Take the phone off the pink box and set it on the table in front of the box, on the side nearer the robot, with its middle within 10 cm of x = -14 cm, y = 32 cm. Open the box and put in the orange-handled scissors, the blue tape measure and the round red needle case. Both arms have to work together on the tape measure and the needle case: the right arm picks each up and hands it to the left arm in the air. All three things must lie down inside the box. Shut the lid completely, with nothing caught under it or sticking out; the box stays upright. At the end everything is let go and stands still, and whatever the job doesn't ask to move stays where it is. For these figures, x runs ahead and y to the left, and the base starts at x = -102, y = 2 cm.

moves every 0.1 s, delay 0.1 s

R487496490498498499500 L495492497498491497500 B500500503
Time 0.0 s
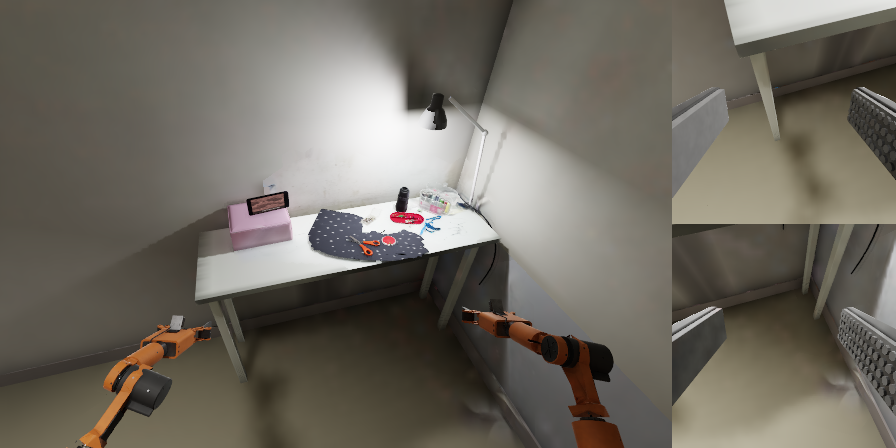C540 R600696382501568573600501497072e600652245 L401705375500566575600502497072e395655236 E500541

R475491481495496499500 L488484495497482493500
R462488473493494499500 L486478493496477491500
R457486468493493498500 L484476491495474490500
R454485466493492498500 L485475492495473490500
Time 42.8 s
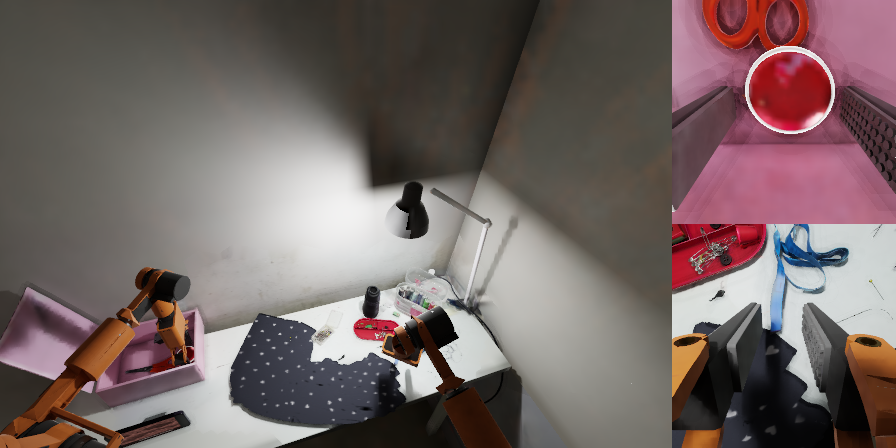C540 R547711360516591538592500460028e575646264 L397721363499600500469500595065e391638287 E500541

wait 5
R502510508 L500483500
R504520516499499499500 L500467500
R503521512 L499454500
R501518506 L499447500
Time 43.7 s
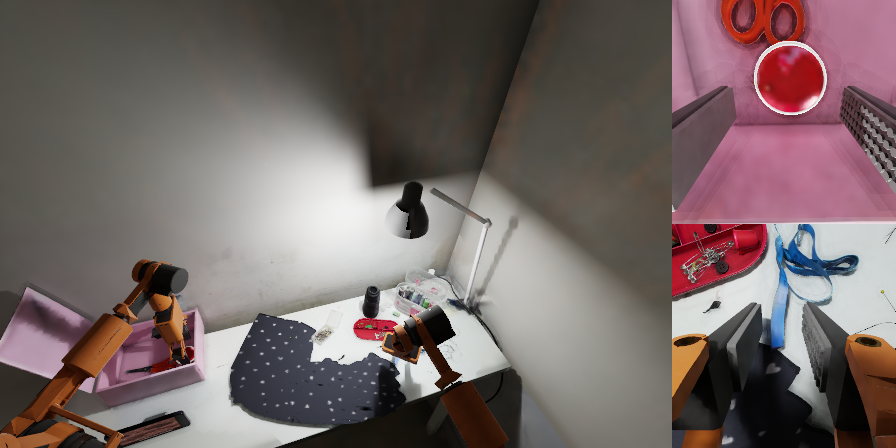C540 R548716364517591539592500460028e575645267 L398712363499600500470500595065e391637287 E500541

R500510501500500500478 L499452501
R500502500500500500478 L500459501
R500500500500500500485 L500477500
L500493500
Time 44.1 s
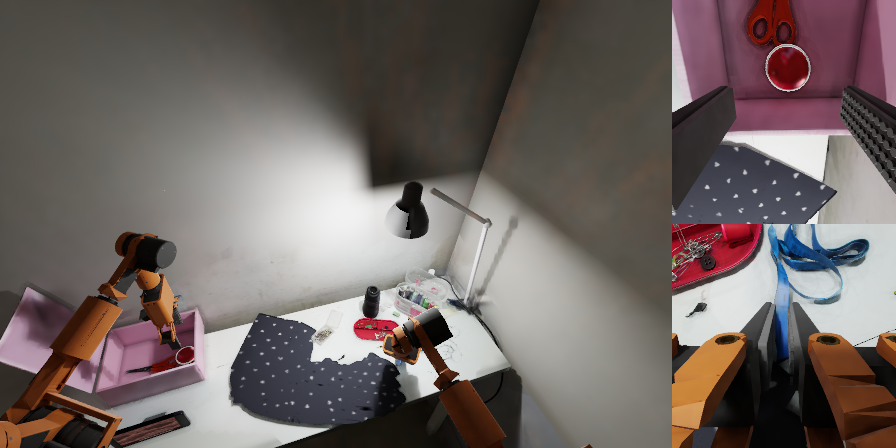C540 R549720365517591538592499460008e575645268 L398694363499600500470500595065e390635291 E500541

hold
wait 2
R498480500500499500500
R497461499500498500500
R486449494500489500500 L514497498500508500477
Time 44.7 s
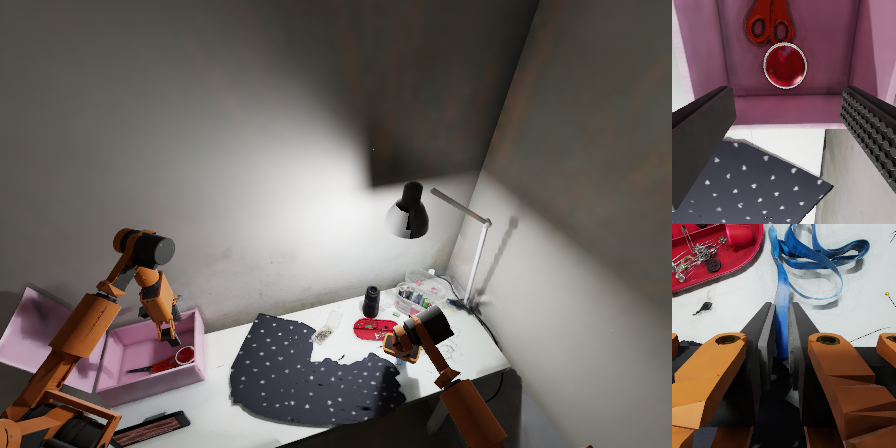C540 R548715364517591538592499461008e576645268 L398693364499600500470499595065e390634291 E500541

R476445488500480500500 L528494496500517499477
R465458482500474500500 L540492493500523499484
R459472479500470500500 L546491492500527500500
R454485476500468501500 L549491492500529500500
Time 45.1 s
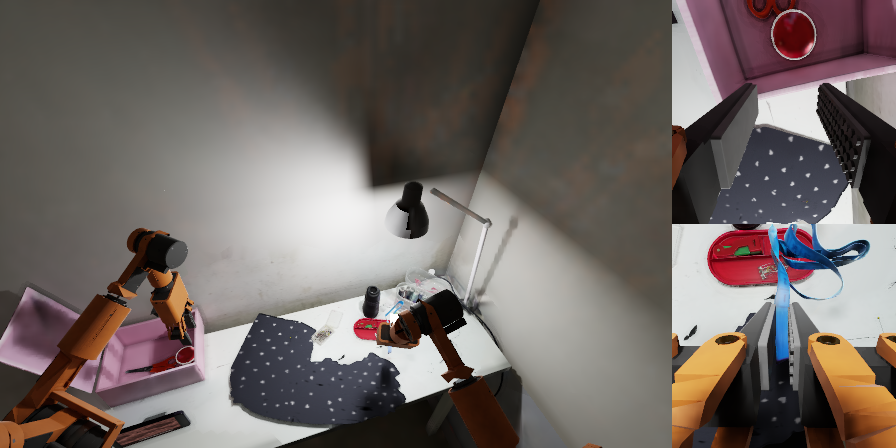C540 R535695360504591542600499493008e577645268 L410691361499600500495500600039e392635292 E500541

R454494475500469500500 L549491492500529500500
R453496475500469500500 L549490492500528500500
R453496476500469500500 L549490492500528500500e521497508
R453496476500469500500 L549490493500529500500e523496509
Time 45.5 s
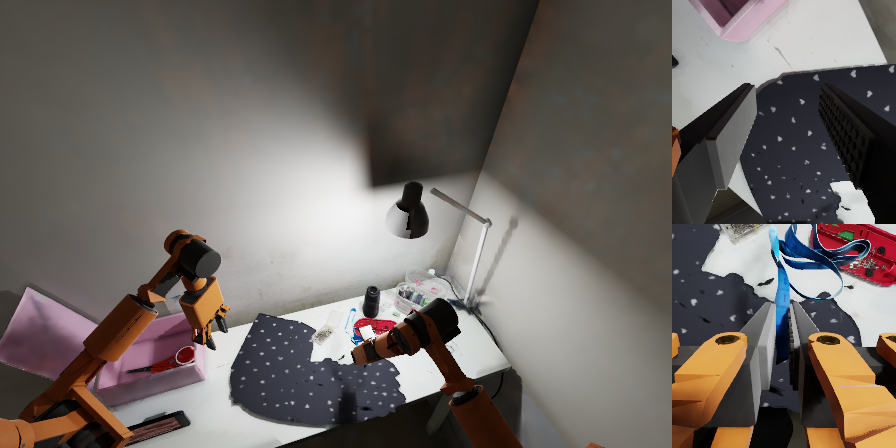C540 R516693350484591538592499539008e579646267 L430687357499600500538500593041e398634294 E500541

R452496476500468501500 L550490493500528499500
R452496476500468501500 L549489493500528499500
R452496476499469500500 L548489492500529500500
R458496478499473500500 L542491493500525500500
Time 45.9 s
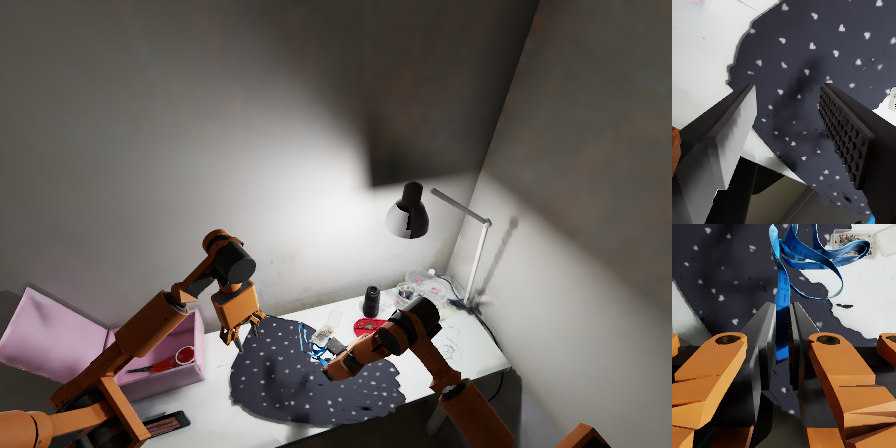C540 R495691340468591527563499578008e578644272 L450683353500600500573500568041e406632298 E500541

R463495482500476500500 L536492495500520500500
R480497490500487500500 L520495497500511500500
R494498498 L506498500
hold
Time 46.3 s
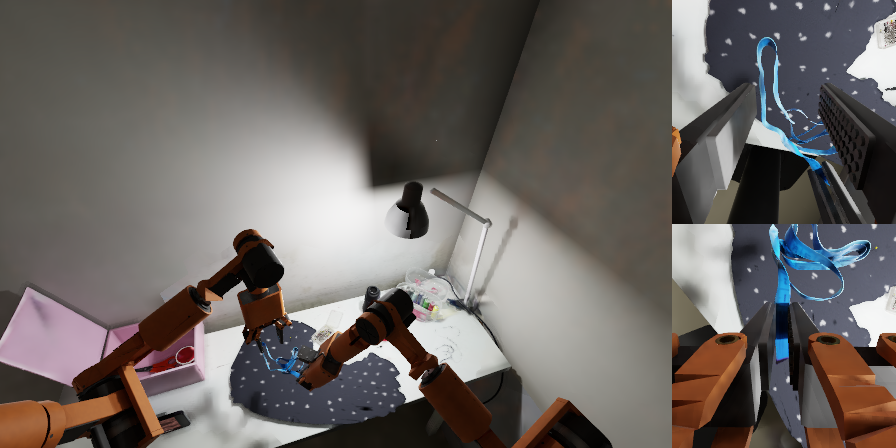C540 R482689334461591517540499592008e574640277 L463681350500600500587500549041e412628302 E500541

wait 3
L497511497501497500500
L493522495501494500500
L494526495500496500500
L497524498
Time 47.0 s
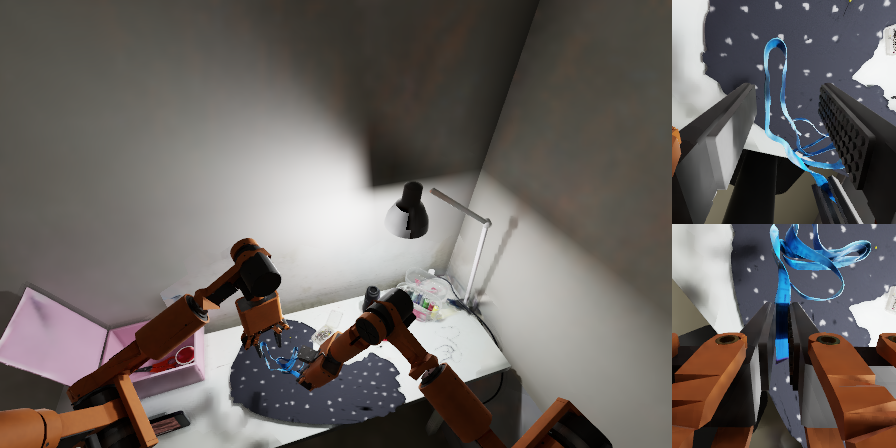C540 R482689334461591517540499592008e574640277 L461686350500600501585499553041e411631299 E500541

L499513499500500500460
L500504499500500500460
L500500500500500500471
L500499500500500500490
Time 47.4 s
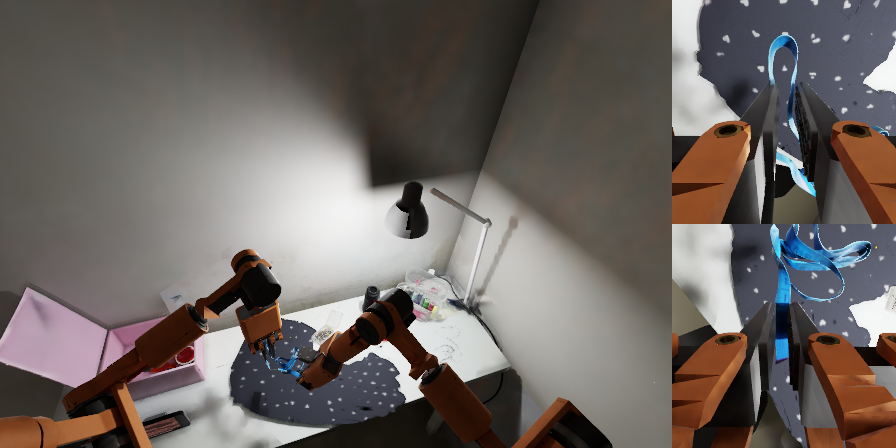C540 R482689334461591517540499592008e574640277 L460692349500600500585500553009e410633297 E500541

L500499500500500500494
L500500500500500500494
L500500500500500500494
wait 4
R500499500500500500529
R500499500500500500529
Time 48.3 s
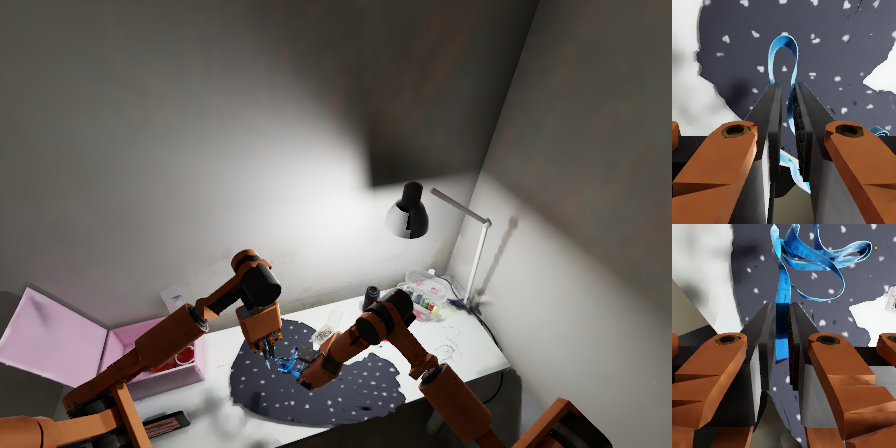C540 R482689334461591517540499592010e574640277 L460692349500600500585500553007e410633297 E500541

R500500500500500500523
R500500500500500500507
hold
hold
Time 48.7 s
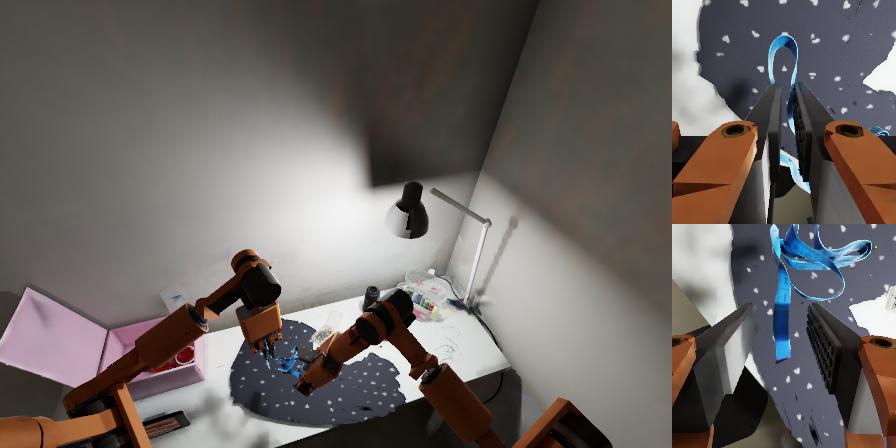C540 R483689334461591517540500592035e574640277 L461692349500600500585500553007e409633297 E500541

hold
R507484497
R514468494
R530466493501510501538 L482499502500496500494
R544470492500520501538 L465498503500492500494
R553479490500526500529 L449498503500489501494
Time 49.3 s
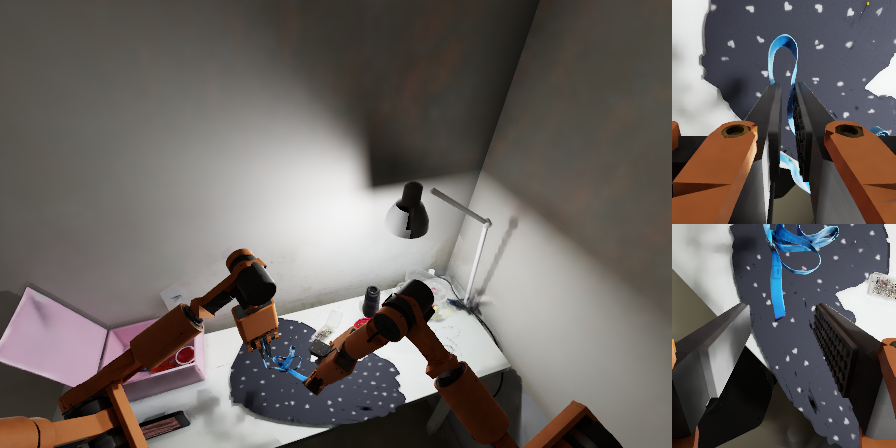C540 R492678332463590521550500587053e578641276 L456691350500600501583499556007e406633296 E500541

R554483491500529500511 L442498504500488501494
R547488492500525500500 L439499504500487500494
R540490494500521500500 L439499504500487500494
R522495496500511500500 L438498504500487500494
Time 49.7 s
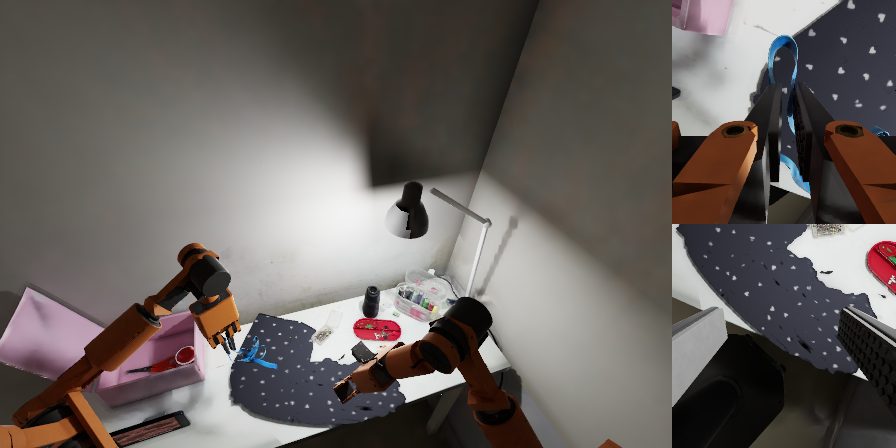C540 R512672328473590533579501562071e583646268 L432691353500600501571499570007e393635292 E500541

R506498499 L439498504500487500494e475500488
L439498504500487500494e477499489
L440498504500487500494
L439498504500488501494
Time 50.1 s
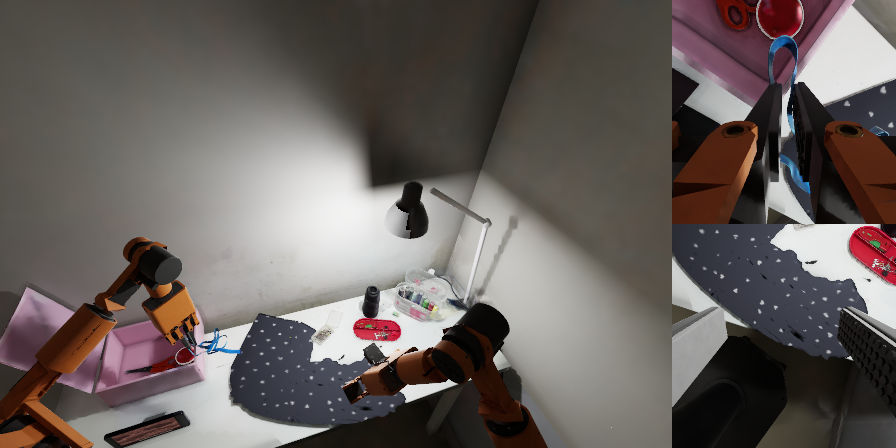C540 R516671327475590535582500557071e584647266 L407690355500600501556499583007e381634288 E500541

L439498504500488501494
L439498504500487500494
L439498504500487500494
L453515503500490500494
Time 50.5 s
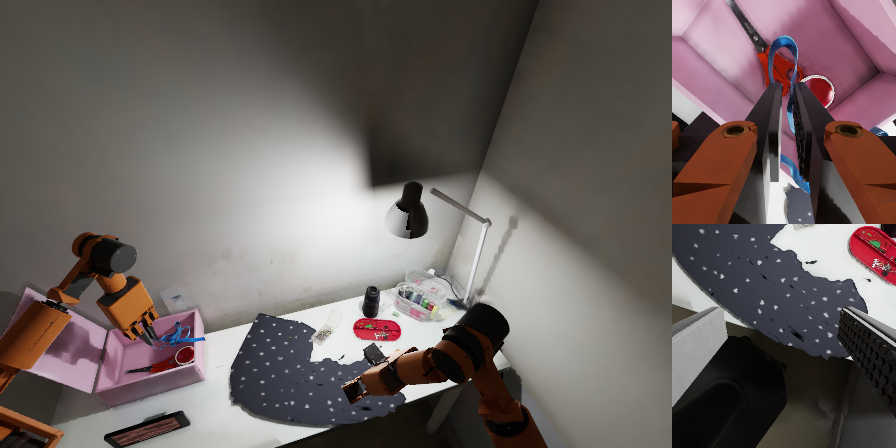C540 R516671327475590535582500557071e584647266 L381690357499600500540500592007e371631285 E500541

L468532502500493500494
L485544500499497500494e507508492
L496549500e513510494
L501541500
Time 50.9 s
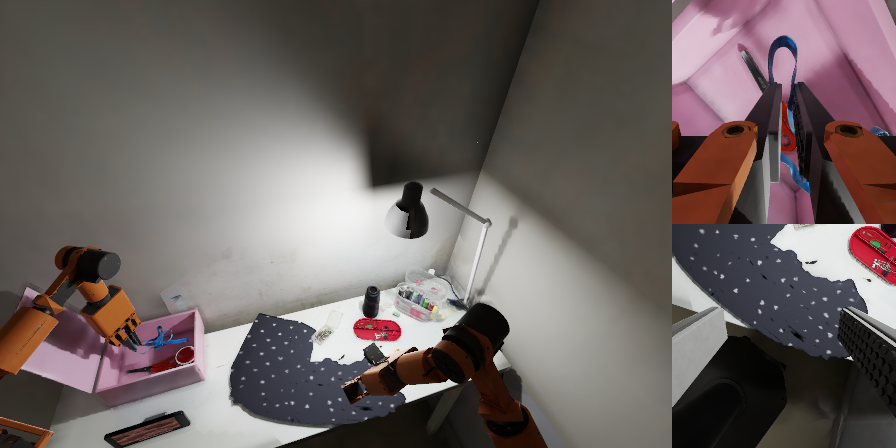C540 R516671327475590535582500557071e584647266 L369704359499600500532500595007e368631283 E500541

L501532499
L500522500
L500516500
L500508500500500500527
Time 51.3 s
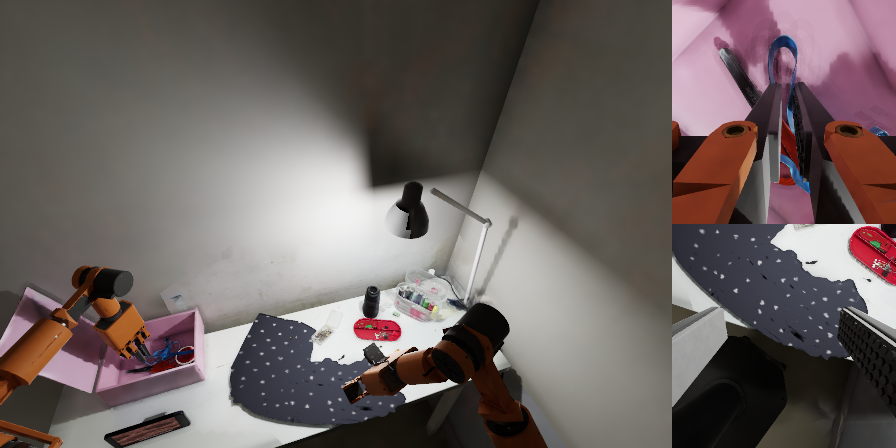C540 R516671327475590535582500557071e584647266 L370715359499600500532500595007e371633282 E500541

L500502500500500500527
L500500500500500500522
L500499500501500500506
hold
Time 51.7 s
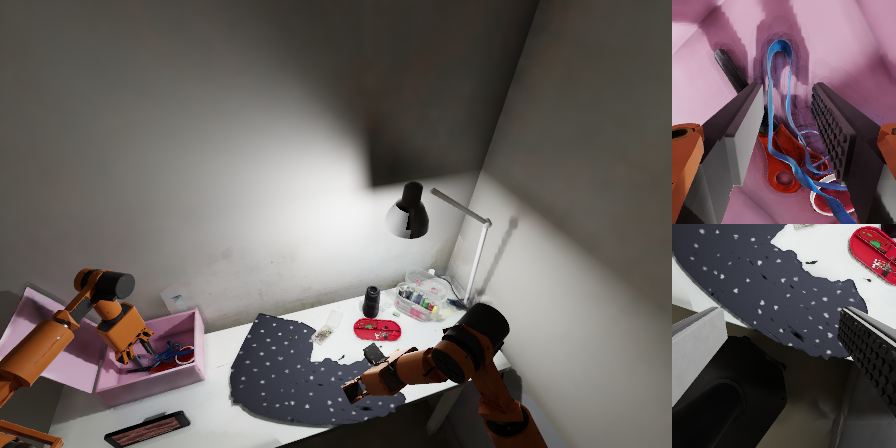C540 R516671327475590535582500557071e584647266 L370718359499600500532500595031e371634282 E500541

hold
hold
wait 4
L500480500
L500461500
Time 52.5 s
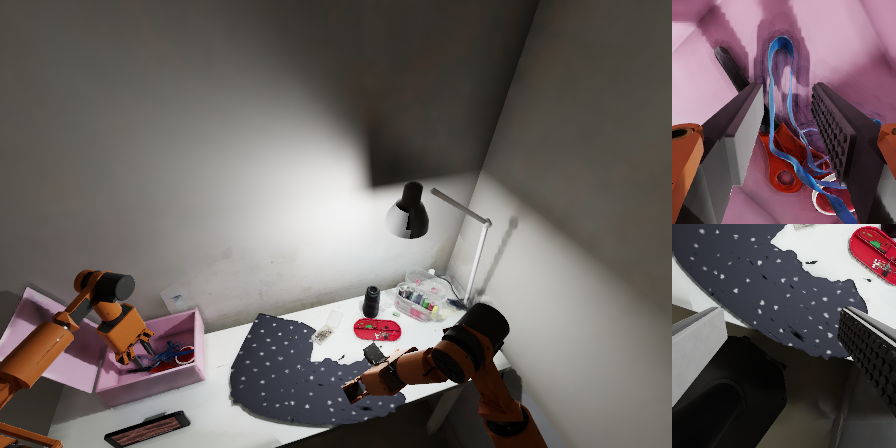C540 R516671327475590535582500557071e584647266 L370717358499600500533500594032e371634281 E500541

L499446500500501500521
L498437499500502500521
L494434496502510500515
L490435493504517499500
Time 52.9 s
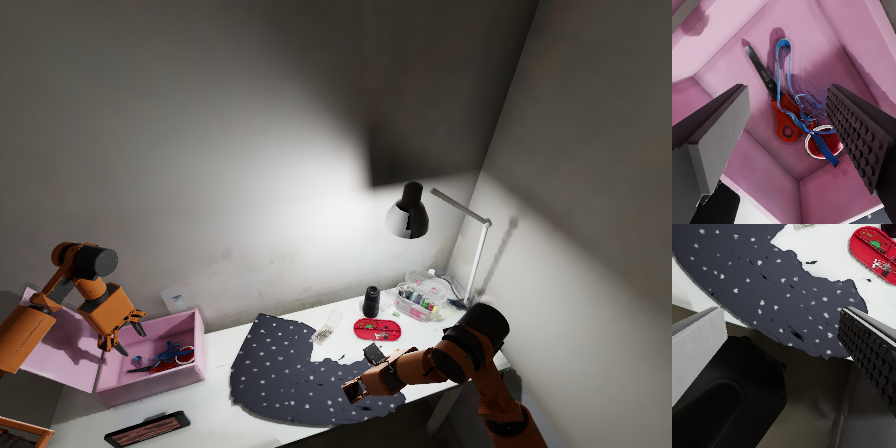C540 R516671327475590535582500557071e584647266 L370694358499600501537499593050e366630283 E500541

L488435490505519499500
L488435489505520499500e478483499
L487436489505521500500e479481502
L487436490505521499500
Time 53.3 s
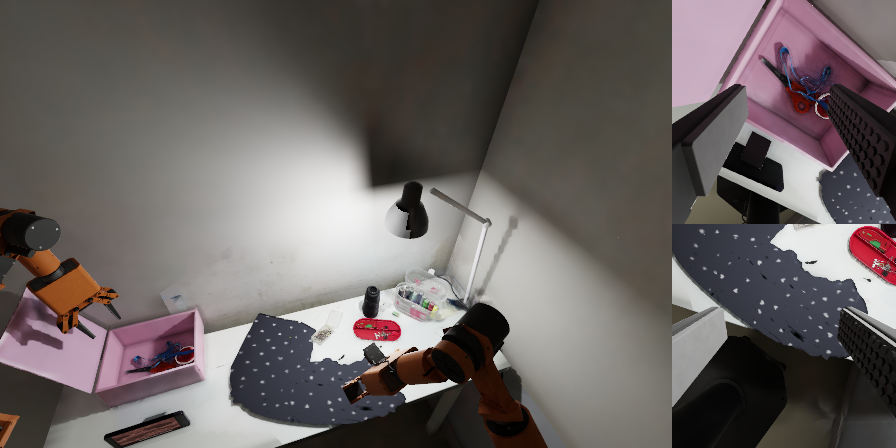C540 R516671327475590535582500557071e584647266 L365667354503600507562493578051e356623282 E500541

L476442486505522499500
L467447482506523499500
L454464478505521499500
L444479476505520500500
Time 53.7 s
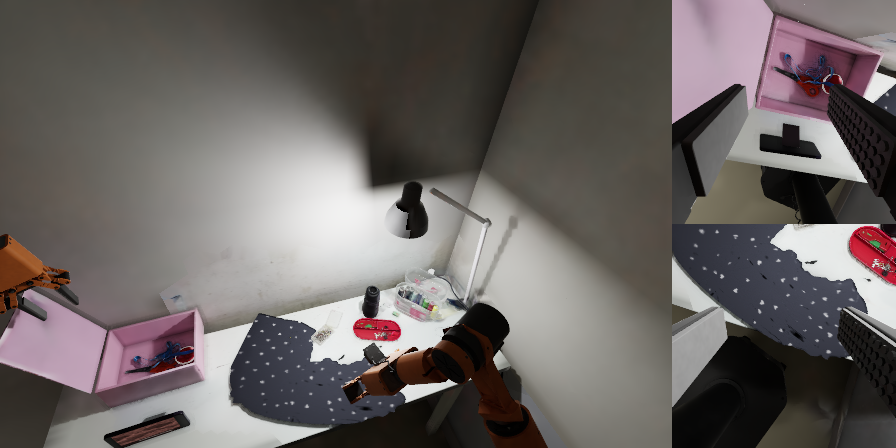C540 R516671327475590535582500557071e584647266 L354644348508599513585486552051e344613280 E500541

L447492478504515500500
L454497481503512499500
L475499489501506499500
L493499497e500500499
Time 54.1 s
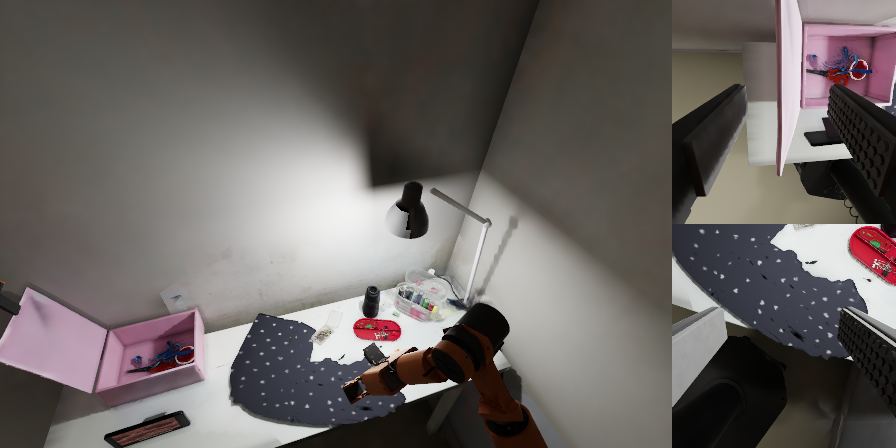C540 R516671327475590535582500557071e584647266 L333641340512598516594483531051e334607269 E500541

Le503502503
hold
hold
hold
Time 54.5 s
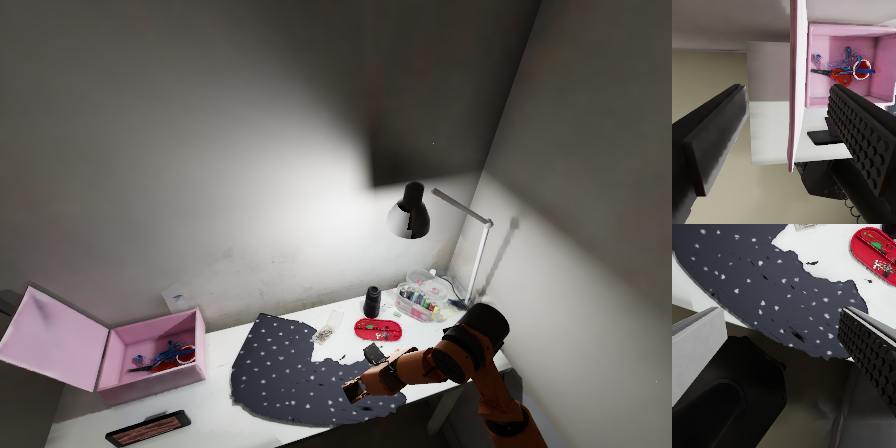C540 R516671327475590535582500557071e584647266 L333641340513598516594483531051e334608268 E500541

L503515502
L505531505
L516525508499500505477
L527512510497500509477
L534500513496501511484
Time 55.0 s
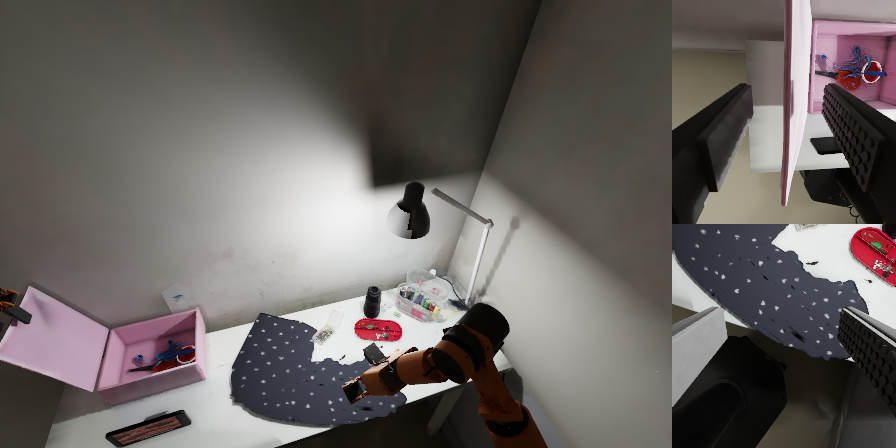C540 R516671327475590535582500557071e584647266 L337649343508599515594488532036e337612269 E500541

L537494514496501512500
L546496518496501517500
L553500521495501521500
L558507523496502522500
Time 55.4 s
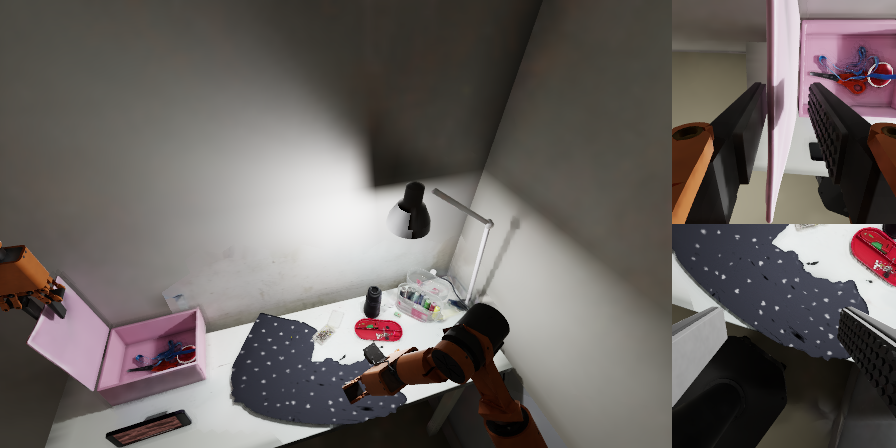C540 R516671327475590535582500557071e584647266 L354649348485599509594511532027e345612283 E500541

L558513524497503523500
L556522522497503522500
L554526522498503521500e566514534
L550535519499503518500e561517521
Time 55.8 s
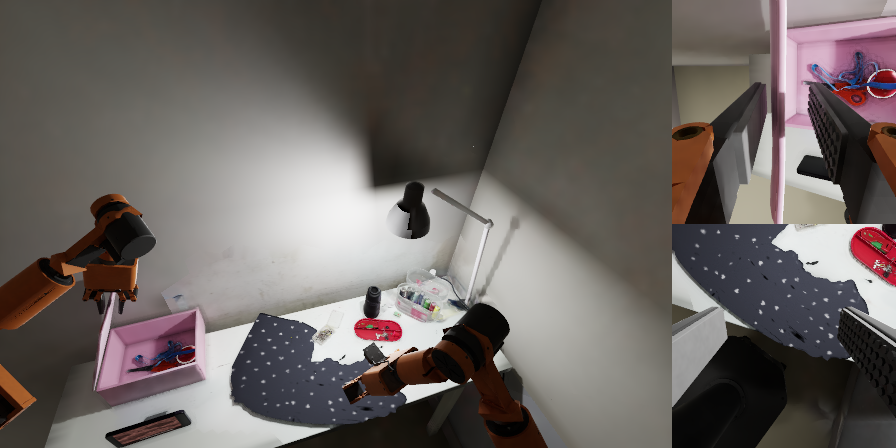C540 R516671327475590535582500557071e584647266 L378657357454589506586542528027e367615301 E500541

L547542517501504514500
L538545514501503509500
L533546511500502505500
L524544507e536518492
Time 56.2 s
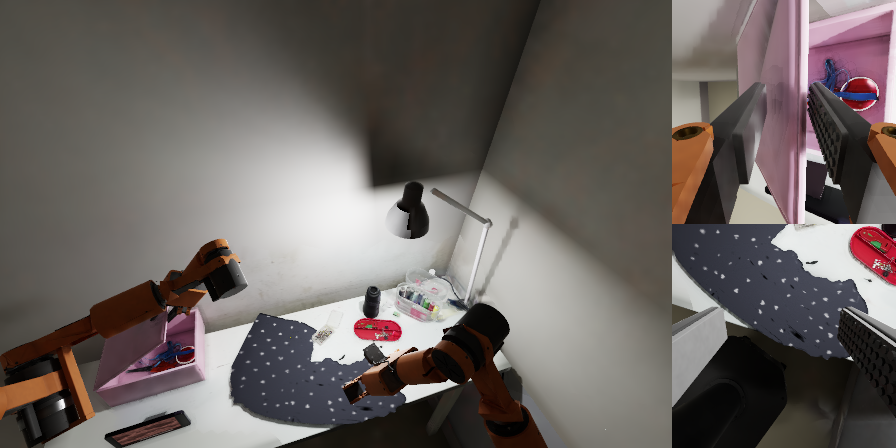C540 R516671327475590535582500557071e584647266 L394672362440579509578557525027e387621306 E500541

L518540505e531518489
L514536502
L511532502
L509520503
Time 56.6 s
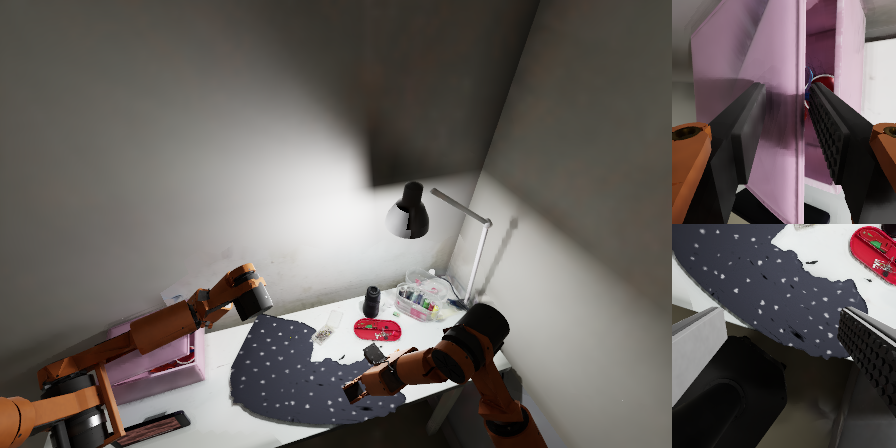C540 R516671327475590535582500557071e584647266 L402691365438578509577558525029e400627303 E500541

L508510502e515505496
L510503503e516504497
L512501504
L507499503
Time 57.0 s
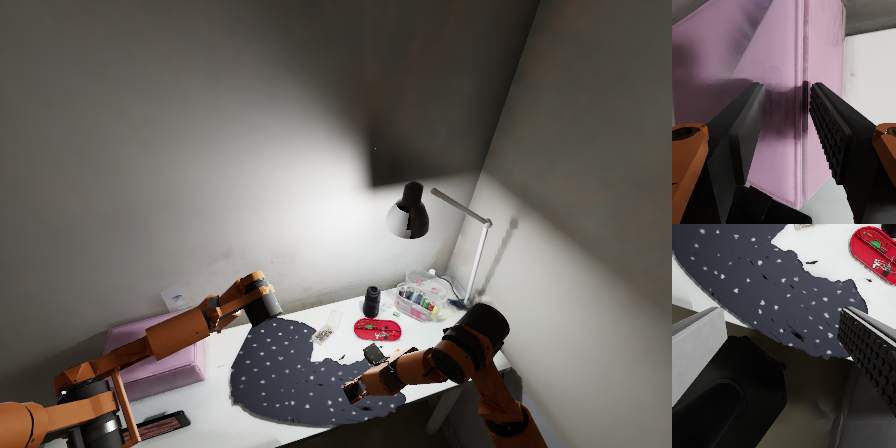C540 R516671327475590535582500557071e584647266 L406696365438578509577558525029e405629302 E500541

L502499501
hold
hold
L512492503501500499540
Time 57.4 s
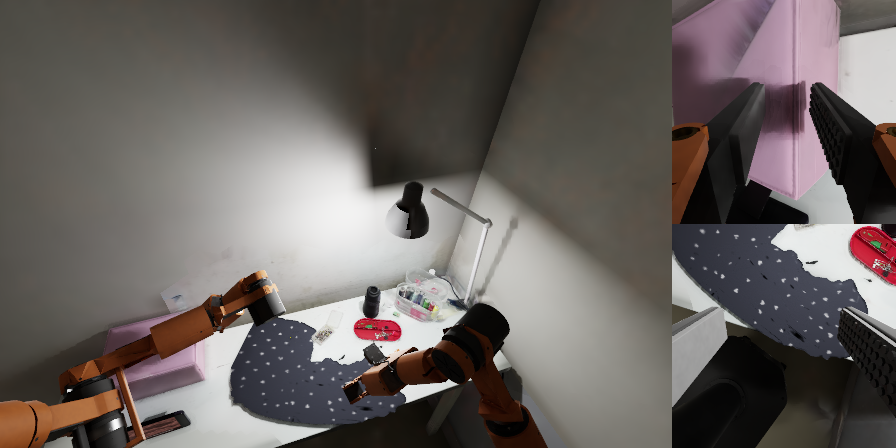C540 R516671327475590535582500557071e584647266 L407696366438578509577558525029e407628302 E500541

L524486506501500498540
L530473500503500491533
L530463493505500485514
L523466491505500485505
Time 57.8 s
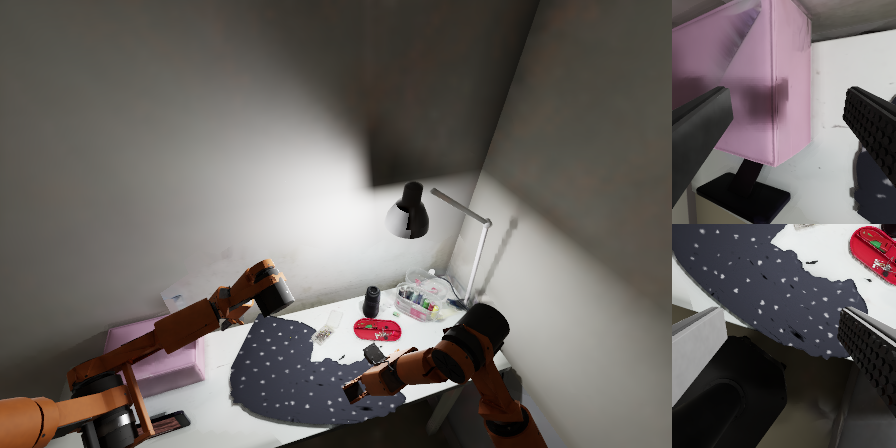C540 R516671327475590535582500557071e584647266 L418687366446583512583550526069e409628303 E500541

L518473492504499488500
L510485495502499494500e502505494
L503496498e504503496
hold
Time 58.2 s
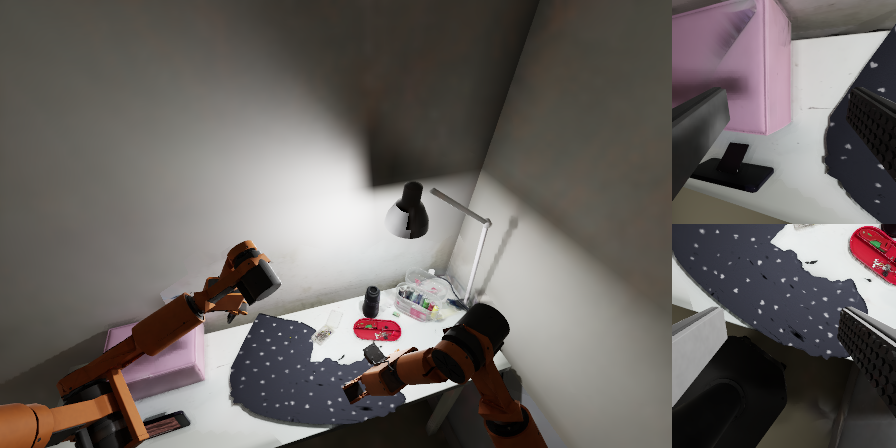C540 R516671327475590535582500557071e584647266 L424678364458589515588537529071e407630301 E500541

hold
hold
hold
hold
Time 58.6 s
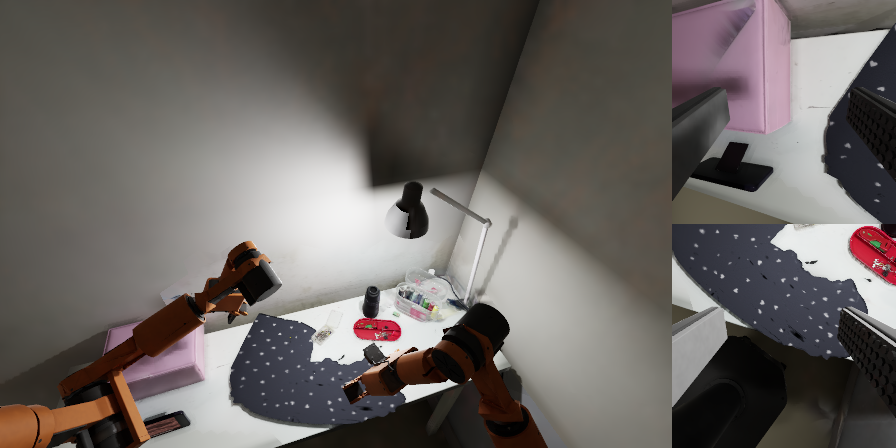C540 R516671327475590535582500557071e584647266 L424678364458589515588537529071e407630300 E500541

hold
hold
hold
hold
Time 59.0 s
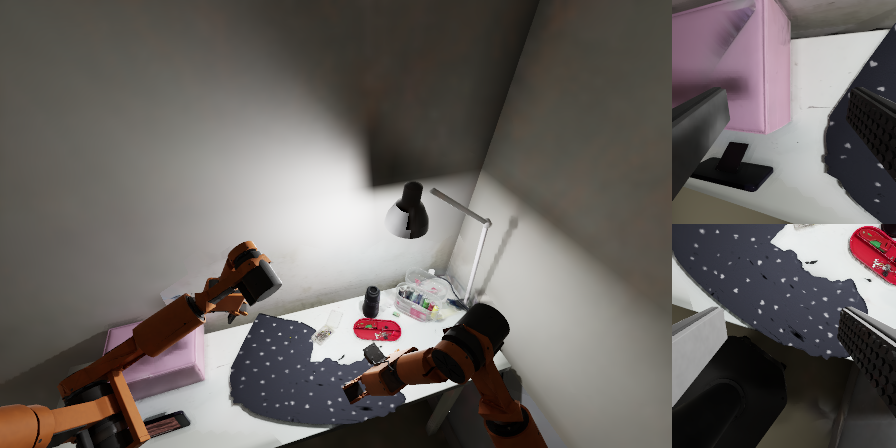C540 R516671327475590535582500557071e584647266 L424678364458589515588537529071e407630300 E500541

hold
hold
hold
hold
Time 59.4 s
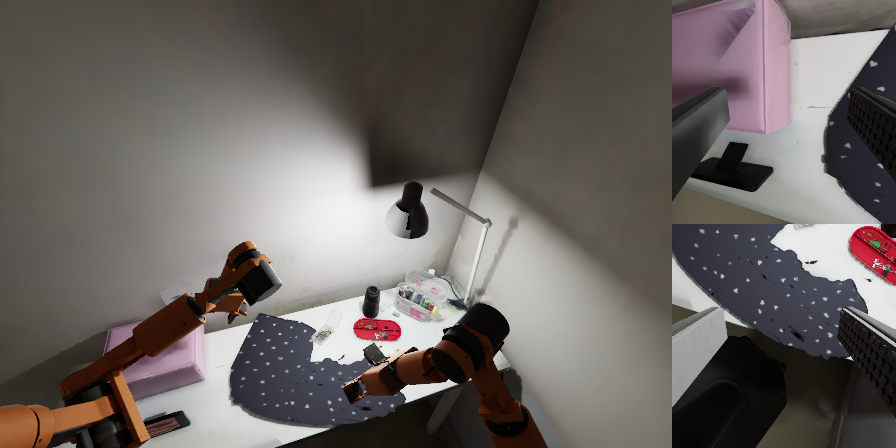C540 R516671327475590535582500557071e584647266 L424678364458589515588537529071e407630300 E500541

done
